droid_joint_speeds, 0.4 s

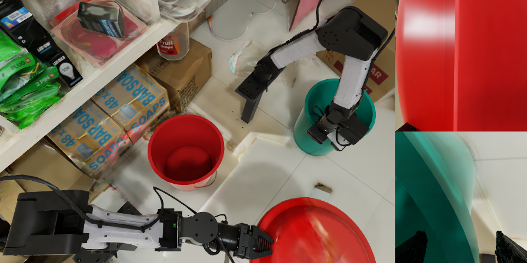R joints 176 120 48 -18 -13 1, -285 -387 221, -2 -22 -98, 9 97 -22, 59. L joints -138 83 28 49 11 92, -333 117 514, -86 -50 -11, 9 6 -99, 42. Camera -217 237 1163, 27 -31 -91, -75 -66 0

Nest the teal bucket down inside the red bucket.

[-0.01, 0.00, 0.00, 0.00, 0.01, -0.01, 1.00, 0.00, 0.00, 0.00, 0.00, 0.00, 0.00, 0.61]
